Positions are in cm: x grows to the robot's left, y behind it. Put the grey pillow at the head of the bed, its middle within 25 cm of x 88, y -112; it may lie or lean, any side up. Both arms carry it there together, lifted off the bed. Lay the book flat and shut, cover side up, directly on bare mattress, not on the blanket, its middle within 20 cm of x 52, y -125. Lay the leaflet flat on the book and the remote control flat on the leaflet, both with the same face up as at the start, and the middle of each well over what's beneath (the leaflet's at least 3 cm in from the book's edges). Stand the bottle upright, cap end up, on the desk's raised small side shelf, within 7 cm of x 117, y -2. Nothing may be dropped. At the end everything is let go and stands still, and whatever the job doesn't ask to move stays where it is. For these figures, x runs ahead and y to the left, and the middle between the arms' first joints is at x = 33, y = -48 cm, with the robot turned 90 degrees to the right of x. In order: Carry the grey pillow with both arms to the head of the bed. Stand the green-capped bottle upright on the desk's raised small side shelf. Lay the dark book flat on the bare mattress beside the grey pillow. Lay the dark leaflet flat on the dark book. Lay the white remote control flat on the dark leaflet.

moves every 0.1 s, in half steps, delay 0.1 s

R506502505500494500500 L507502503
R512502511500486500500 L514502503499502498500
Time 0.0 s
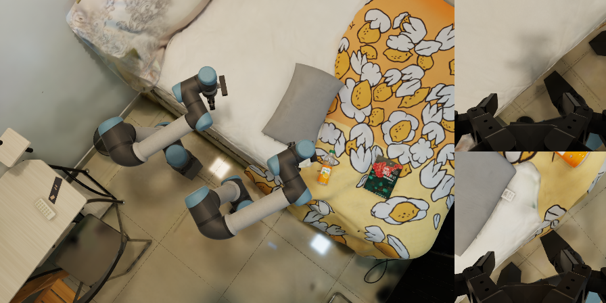C580 R577860299501600499518499402085 L478860377498600501518501402085

R531506527500466500500 L535506508499508496500
R549510542503448501500 L551510511497512492500
R572516562503426501500 L580516517498518490500
R589520579503408501500 L604520523497524485500
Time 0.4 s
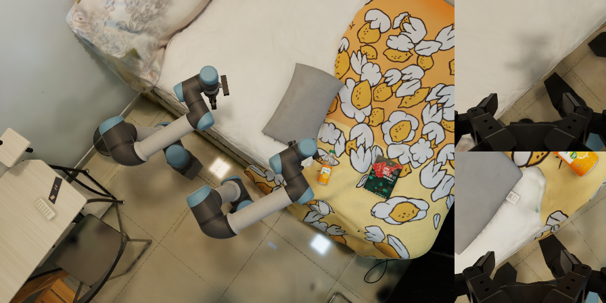C580 R580861301502600499529499404085 L481860378500600500516500401085

R602524590503394501500 L629524527497528482500
R609526597503386501500 L645528530495532479500
R614526601504380502500 L657530533497534478500
R615526603506378501500 L662530534496536476500
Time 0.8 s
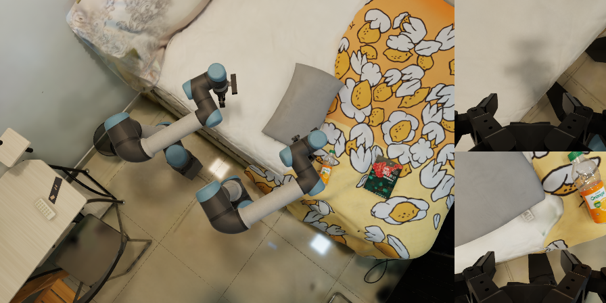C580 R590863310502600501560500420085 L493862380506600499507499400085

R616526604506378501500 L666532536496538476500
R616528604506378501500 L666532536496538476500
R616528604504378499500 L666532536496538476500
R616528604503378501500 L666532536496538476500
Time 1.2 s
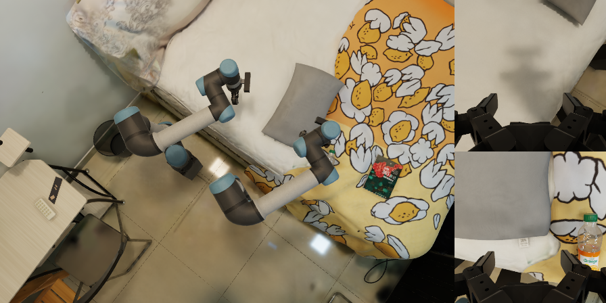C580 R606866324500600504594501465085 L515866385516599495490497401085

R616528604503376501500 L666534536496536476500
R615528603503376501500 L666534536494536477500
R615528603504376502500 L664534537494536477500
R615530603504378502500 L666534538494536477500
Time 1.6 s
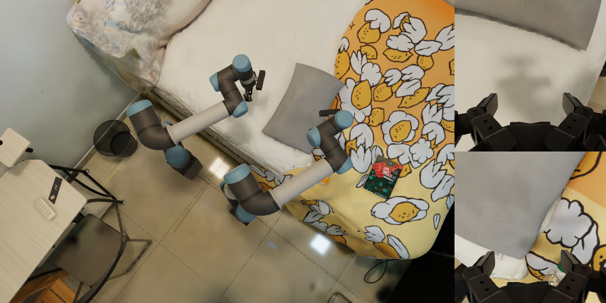C580 R620869336498600504599501516085 L535870390525596490474497403085

R615530603504378502500 L659534536494536477500
R615530603504378502500 L653532535497534478500
R605528595504388502500 L634530531496530481500
R597526586504396502500 L617526528497526482500
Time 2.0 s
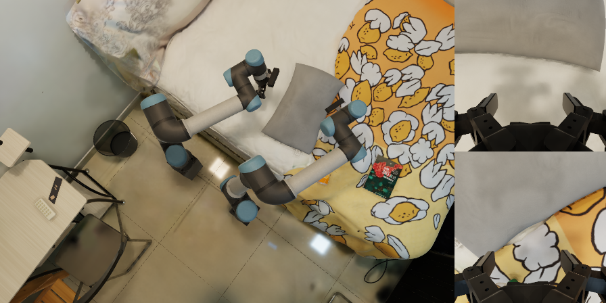C580 R634871348495600504579501562085 L554873394532593484460498409085

R574522568503418501500 L588522522498520487500
R557520553501436502500 L565516516499514491500
R534514535501460502500 L541512510498510494500
R519512521501476502500 L525508507498506497500
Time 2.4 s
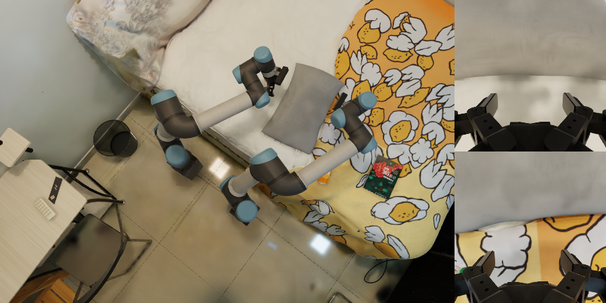C580 R644873356494600504553500585085 L565876396536591480452500412085

R508508511501488502500 L512506504
R502508506498494501500 L505504504
R499506503 L502504503
R499506503 L499504503
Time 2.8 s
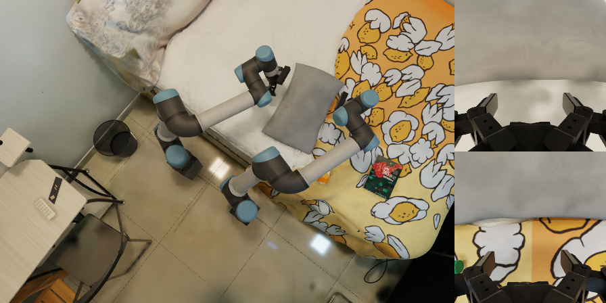C580 R646874358494600504545499589085 L568876397537590479450500414085

R498506501 L499504503
R498504501
hold
hold
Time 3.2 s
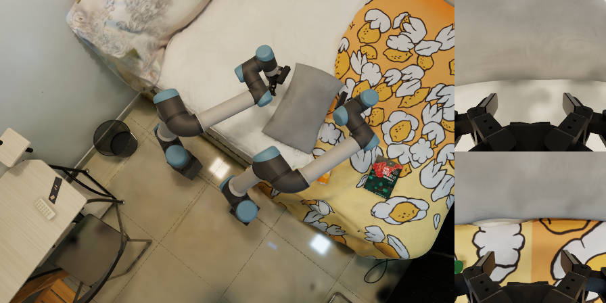C580 R646875359493600503544500590085 L568876397537590478449500414085

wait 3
R495502489504500499500
R491506480506498498500
R479520456509496496500 L503512501
R471534437513494494500 L506524501
R469564441513494494500 L511558505
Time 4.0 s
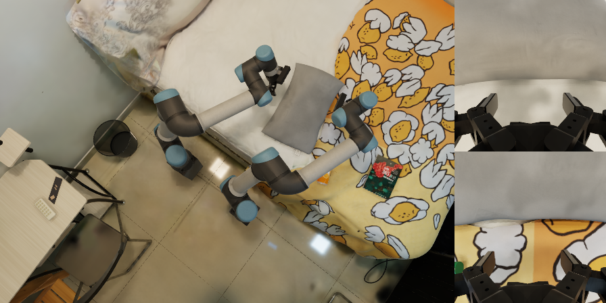C580 R645876357493600504543499590085 L568877397537590478450500414085

R471590452511496495500 L517590507
R476618468508498497500 L524622513501498502500
R481638484 L527644515
R484638494 L529644514
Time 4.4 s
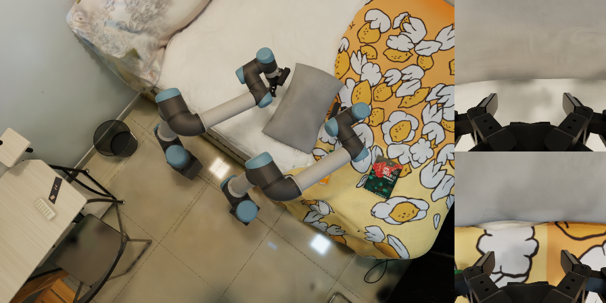C580 R641886351495600508541494591085 L570885399537590479450500414085

R486632500 L528638512
R480602506 L530610501
R473576514 L532584490
R469552519 L533558482
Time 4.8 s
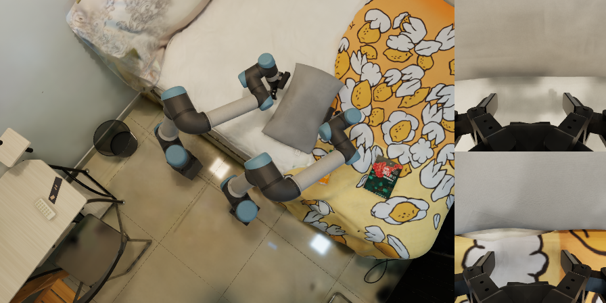C580 R640901351496599509541493591085 L574901400537591479450500413085

R468534520 L533538477
R470522521 L530524477
R474514518 L526516477
R477508516 L522510480
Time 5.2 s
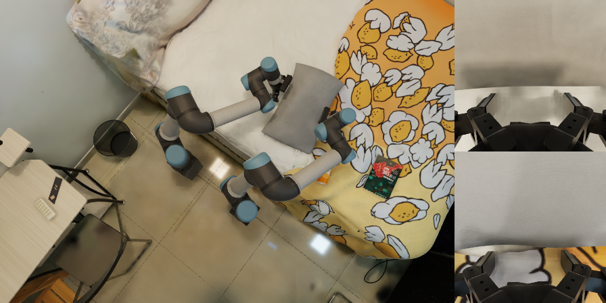C580 R636906353496599509541493591085 L577906398537591479450500413085

R479504515 L522506482
R484502509 L517504486
R487502506 L513502491
R489500505 L510500490
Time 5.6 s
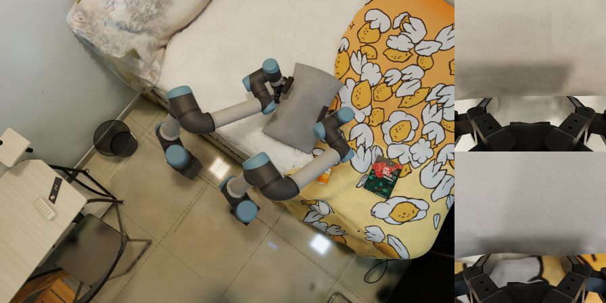C580 R635907354496599509542493591085 L579907397536591479451500413085

R489500505 L510500490
R489500505 L510498490
R489500505 L510498490
R489500505 L510498490
R489500505 L510498490
R489500505 L510498490
R489500505 L510498490
R489500505 L510498490
R489500505 L510498490
R489500505 L510498490
R486500507 L512498489
R484500509 L515498487
R481486511 L512484489
R479472512 L510470490
R473434517 L504434495
R468400520 L497398499
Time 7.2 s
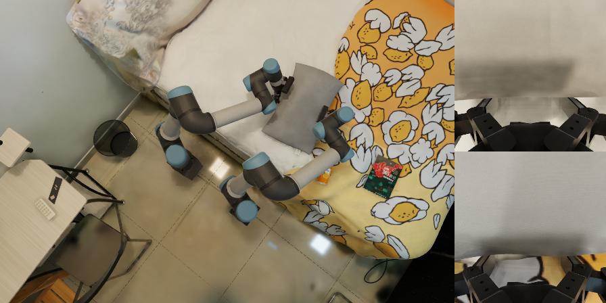C580 R635906355496600509543493590085 L579907397536591480451500413085

R450378533 L480374514
R433368544 L465362527
R404390562503500501500 L440384547499506496500
R383416577 L418408564499506496500
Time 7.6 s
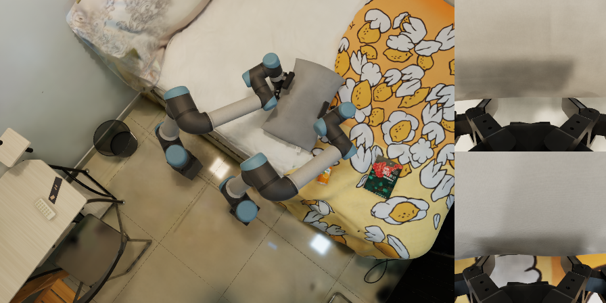C580 R632894357496600509543494590085 L576895400535591480451499413085

R365446589503502501500 L403440577499508496500
R353470597504504502500 L391462585501508497500
R348486601 L387478590501508497500
R345494600 L386486592501508497500
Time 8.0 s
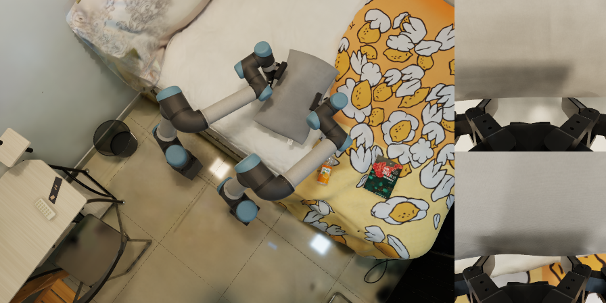C580 R619887366497600509544493589085 L564887410535591479449499414085

R344498601504504502500 L384490593501508497500
R344502601 L384492593501508497500
R344502601504504502500 L384494593501508497500
R344506601 L384494593502508496500
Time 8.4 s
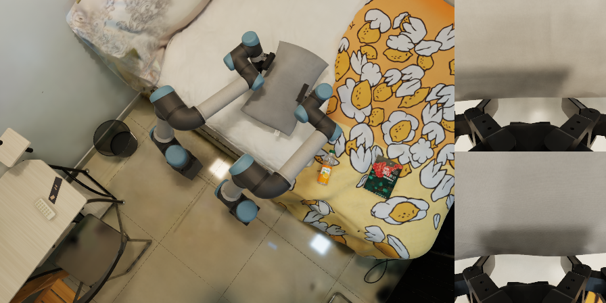C580 R603886377497599510547493588085 L549887422534592479447500415085

R345506603502504503500 L384496593499508496500
R345506603 L385498594499508496500
R345506603502504503500 L385498594499508496500
R346506604 L385500594501508497500
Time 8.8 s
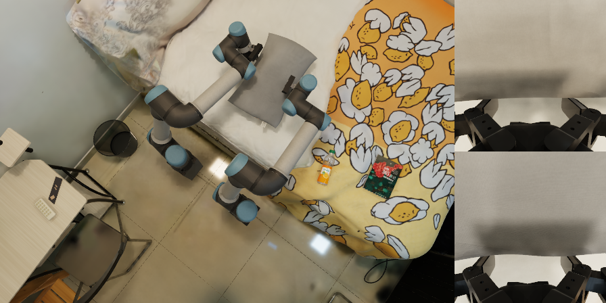C580 R587887388497599510549493587085 L534887434533592478445500416085

R346506604503504501500 L385500594501508497500
R346506604 L385500594501508497500
R346506604504504502500 L385502594501508497500
R346506604 L386502596501508497500
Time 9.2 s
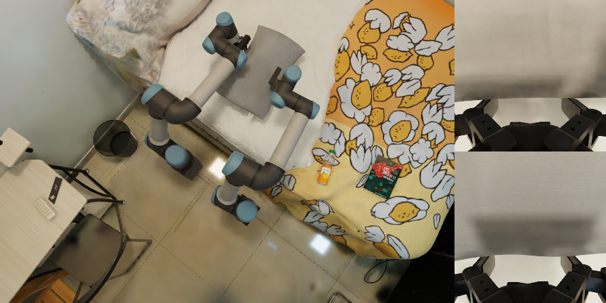C580 R570888400497599510551493586085 L518888447533592478443501418085

R346506604504504502500 L386502596499508498500
R346506604 L386502596499508498500
R345506603504504502500 L385504594499508498500
R347504602 L385504594499508498500
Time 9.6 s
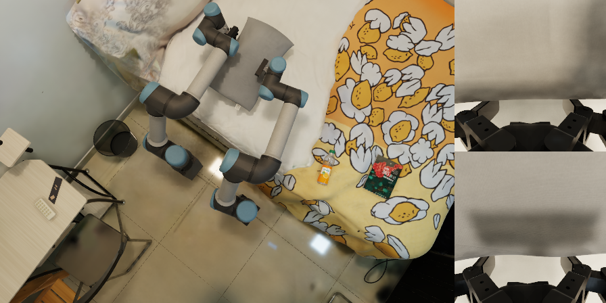C580 R554890412497599511553492585085 L504888459533592478441501419085

R348504601504504502500 L384506595501508497500
R350504599 L383506598502508499500
R352508598504504502500 L383510598502508499500
R352512598 L383514598500508500500
